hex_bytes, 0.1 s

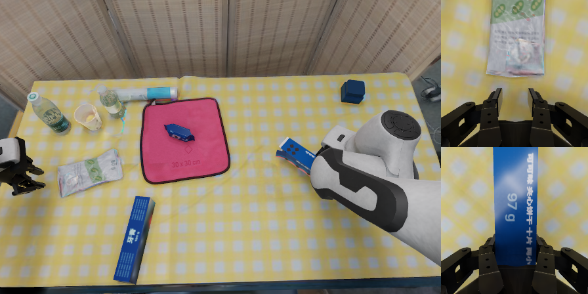R 319 764 236, -1 100 0, 67 0 74, 43. L -550 795 244, 15 99 6, 35 0 -94, 35. Camera 870, 0 92 40, 100 0 0

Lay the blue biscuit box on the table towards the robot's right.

70C8BF8207FD8448189C6800800800800800800958
